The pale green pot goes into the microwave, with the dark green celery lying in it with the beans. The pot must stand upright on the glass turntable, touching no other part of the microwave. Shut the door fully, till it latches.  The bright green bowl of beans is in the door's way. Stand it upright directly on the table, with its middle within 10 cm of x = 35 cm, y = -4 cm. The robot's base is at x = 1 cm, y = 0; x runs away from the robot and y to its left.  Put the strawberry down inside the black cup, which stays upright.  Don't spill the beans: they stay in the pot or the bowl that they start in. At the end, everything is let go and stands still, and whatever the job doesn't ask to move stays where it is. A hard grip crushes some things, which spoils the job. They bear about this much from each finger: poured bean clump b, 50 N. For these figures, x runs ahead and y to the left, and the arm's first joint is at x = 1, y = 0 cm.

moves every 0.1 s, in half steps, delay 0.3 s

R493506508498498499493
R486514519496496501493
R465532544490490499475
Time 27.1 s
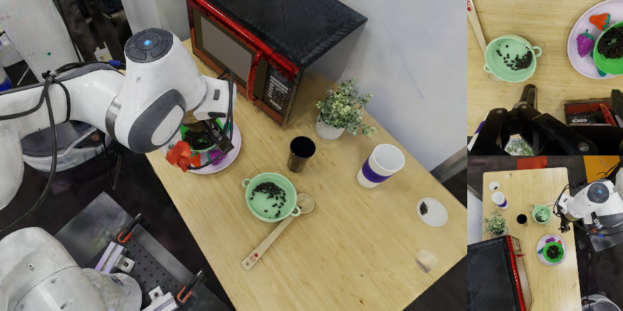C563 R489664345522597513440502580087e405565246

R450548566485484500480
R435568593480480498466
R427580613478476497476
R425592625476474497481
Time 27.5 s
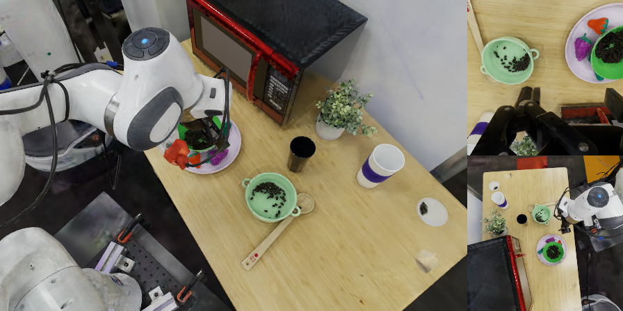C563 R486667347521597511437504578073e406564248

R423600631475474498491
R424606633475474498500
R426608634475476498500
R427612632475476498500
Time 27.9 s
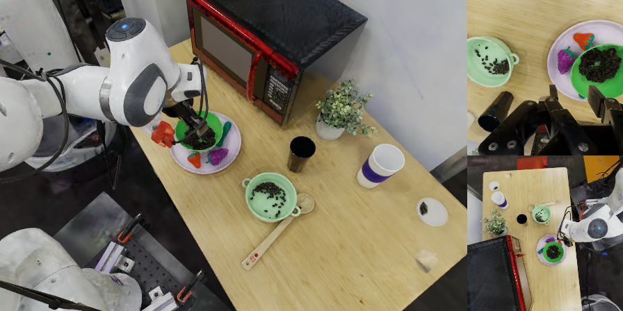C563 R473678360523597503428515568041e413563260

R428614628474476496500
R436606616477480495500
R443598608477482495500
R461574584483488495500
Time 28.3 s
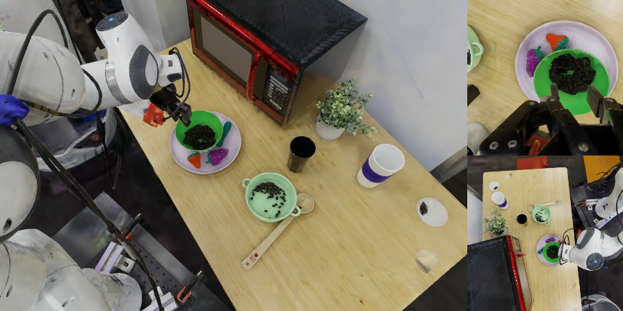C563 R460694377525597496419524553040e427566280

R477552566487492496500
R495526542491498495500
R507506525495500494500
R512496514498502493500
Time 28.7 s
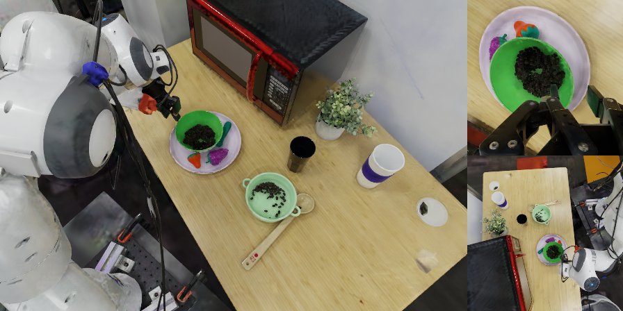C563 R450708390527596489414529541040e437575299

R512490508498502493500
R511490504498504493500
R510490503497504495500
R508494502
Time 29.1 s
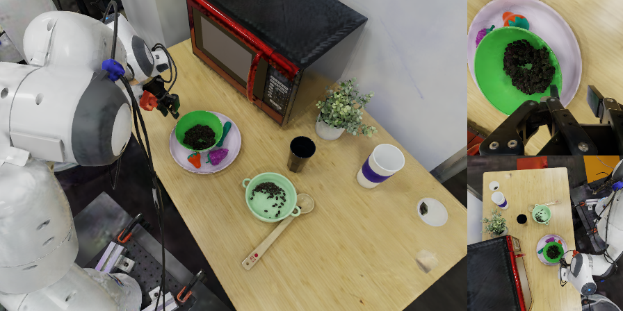C563 R449712394527596488413530539040e439579304

R506496502
R504500501
hold
hold
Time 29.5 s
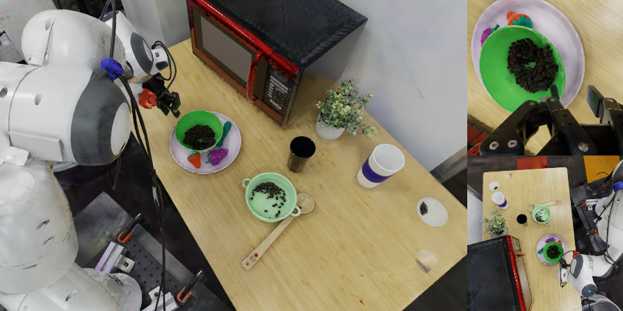C563 R450710394529595487414532540040e439579304

hold
hold
R503506499
R505512497
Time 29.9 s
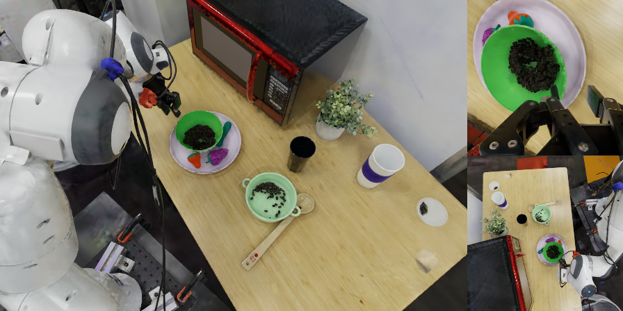C563 R450710394529595486414532540040e439579304

R510530495
R513546492
R516560490
R517570493
R513566493
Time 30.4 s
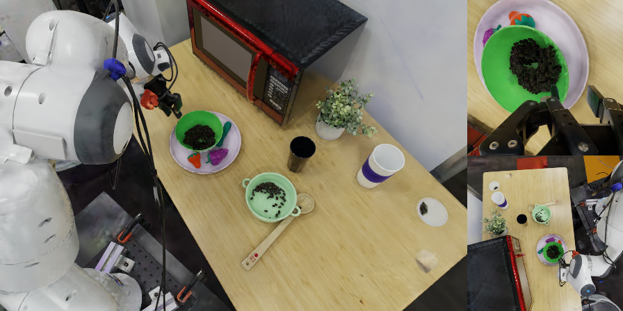C563 R451712393530594485415533540040e439580305

R509556497
R503538499
R497524501
R494510505506498502500
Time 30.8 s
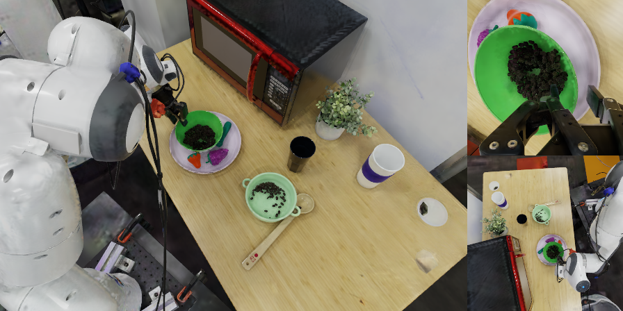C563 R455721391530594484415534540040e442584308

R494504506506498502500
R494502506506498502500
R494502505506498502500
R494502505505498504460
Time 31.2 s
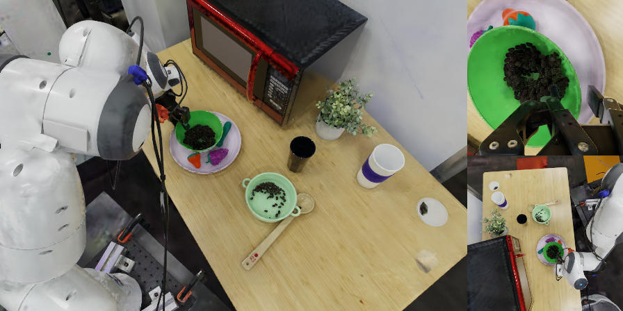C563 R456725391530594484415534540040e443586310

R494502505505498504460
R496502501503498503463
R497502497501500503472
R497502495501500503482
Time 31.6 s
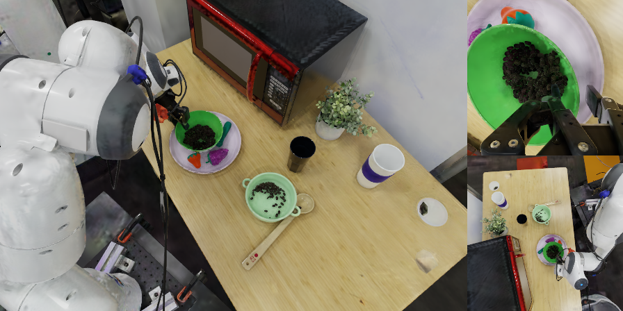C563 R455725392530594485415534540032e443586310

R498500493500500500491
R497500495
R498500493
R497500495
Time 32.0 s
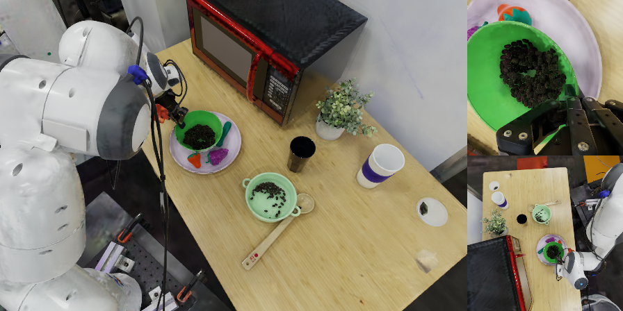C563 R455725392530594486414533540003e443586310

R498498493
R497498495
R497500495
R499500496
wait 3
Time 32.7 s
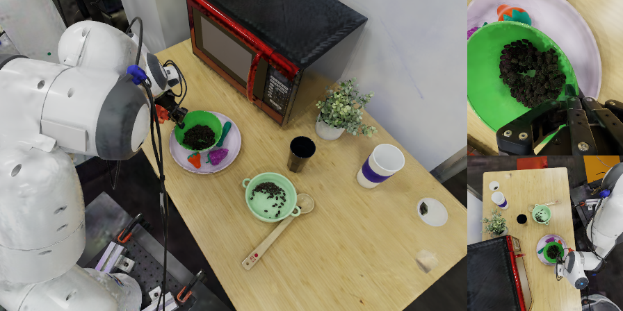C563 R455725392530595487414533540003e443585310

hold
R500492500
R500484500
R500464500
R502444501
R502418501
R501398498
R504392480
R510396463496498501497
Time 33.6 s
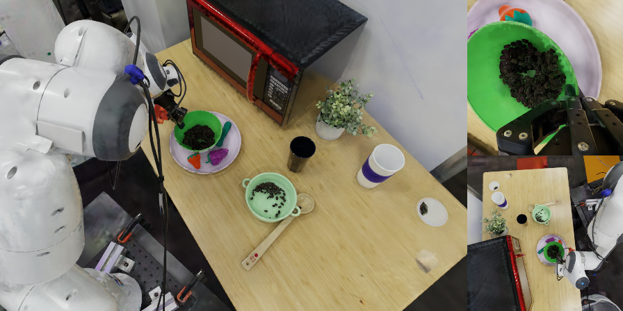C563 R455723391530595487415533540003e442584308

R520412431495502503497
R526428405495504503497
R532448380495506503497
R534460366497506501497
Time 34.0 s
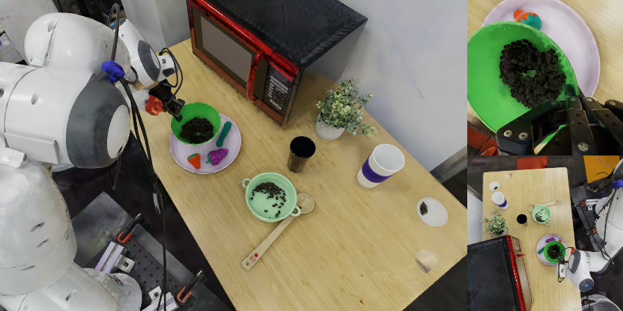C563 R455712390530595488415532542003e438578302

R531474363499504502497
R531482361501504503497
R533488363501504503497
R536492367502506501497
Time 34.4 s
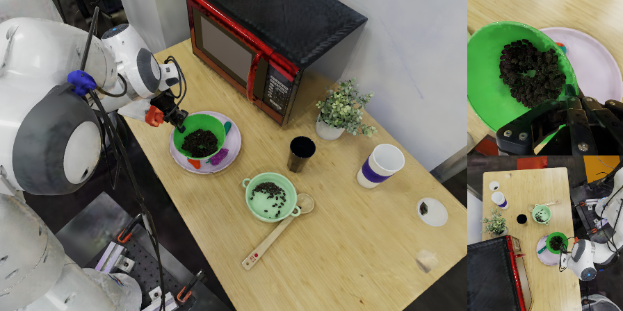C563 R460707374529594484418533546003e434571291

R537494369502506501497
R536496373504506501497
R535502381504504501497
R535506389504504501497
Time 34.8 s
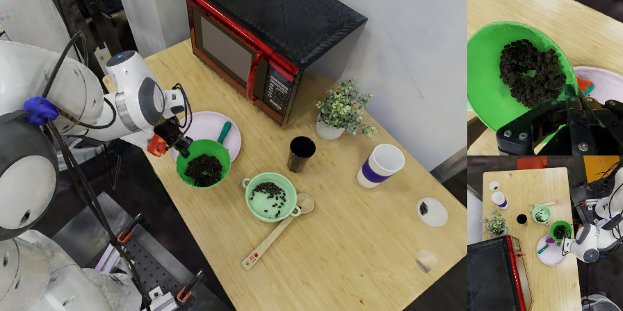C563 R464708353528594481421534551003e428566279

R533516403
R532522418503500499497
R531528441
R530530457503498497497
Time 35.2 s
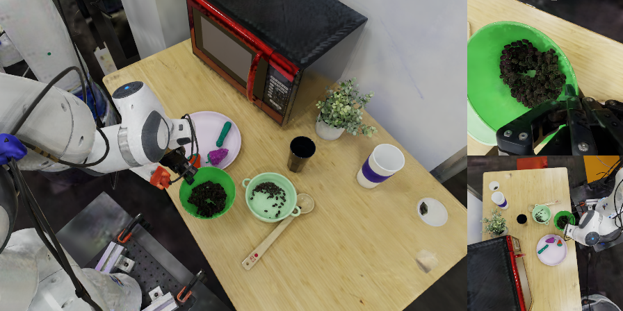C563 R468712333525595480424533556003e423563271

R525528481
R520530496
R518532510
R517534518
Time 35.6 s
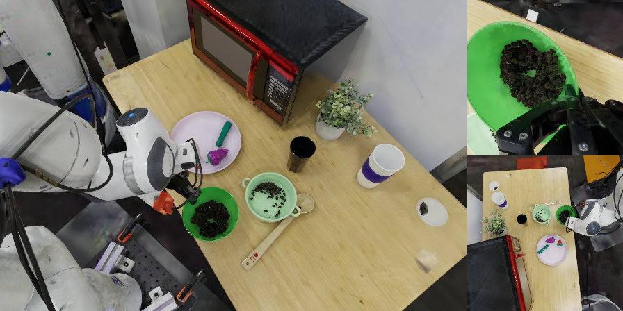C563 R470717321526595480424533556003e423563269

R516532522
R519530525
R523522528
R524516531
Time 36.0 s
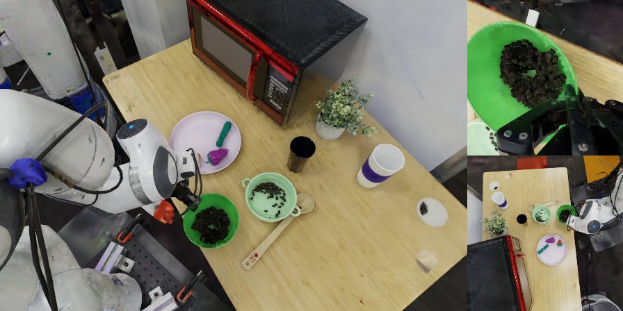C563 R470722318526594480424533557003e427564272

R526510531
R526504529
R526502529
R527500527
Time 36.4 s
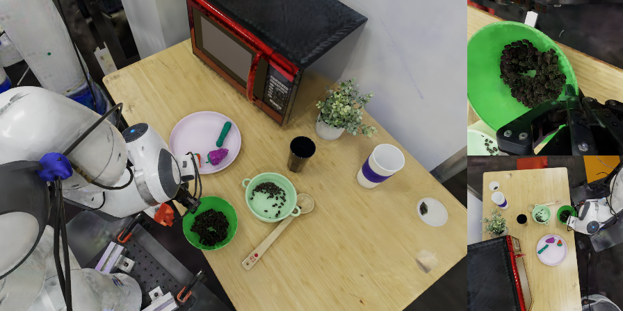C563 R469725318526595480424533557003e431565275

R525500527
R522502524
R514502517
R506502508
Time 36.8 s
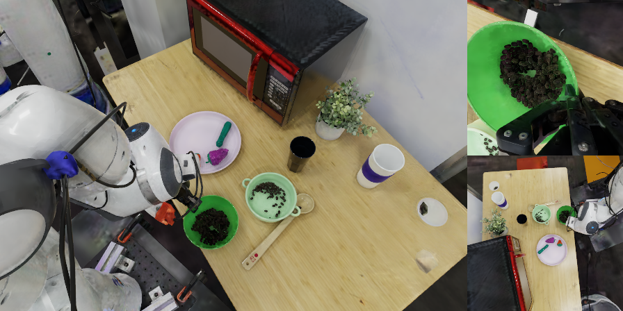C563 R470725319526595481424533557003e432565275

R499500504497500501529
R496500499497500501529
R495500496498500499529
R497500495498500499524
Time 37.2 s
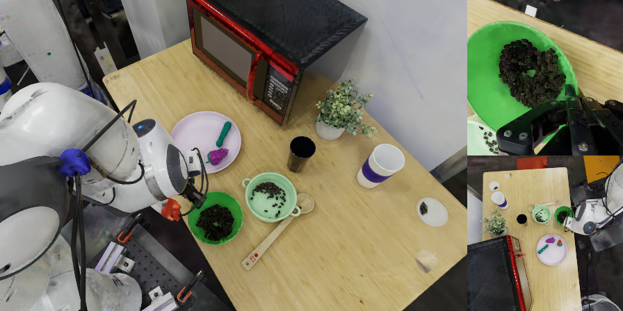C563 R473726322526595482424532557003e434566277

R498498493498500499515
R500498494498500499507
R500496494
R500496494
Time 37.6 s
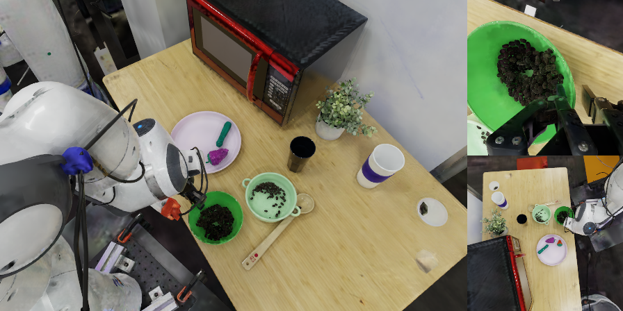C563 R472726322526595482424532557028e435566277

R499496496
R499496496
R499496497
hold
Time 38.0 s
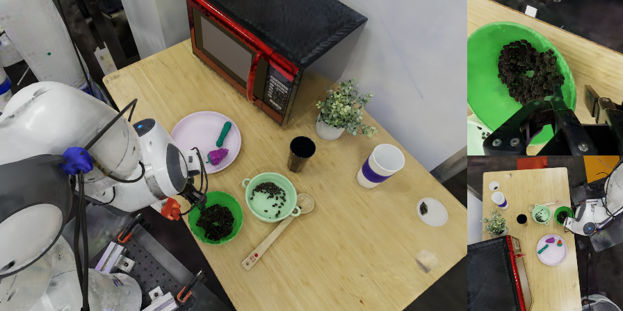C563 R473726322526595481424532556032e435566277

hold
hold
R501496498
hold
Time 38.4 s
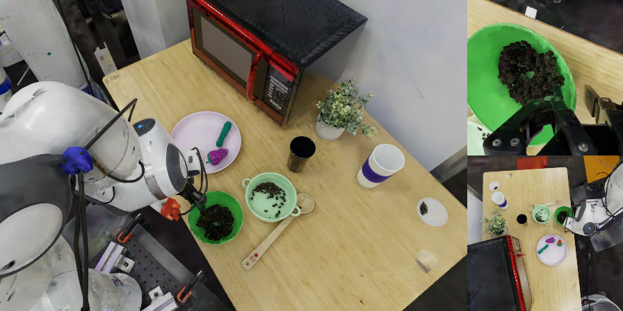C563 R472726322526595481424532557032e435566277

hold
hold
hold
hold
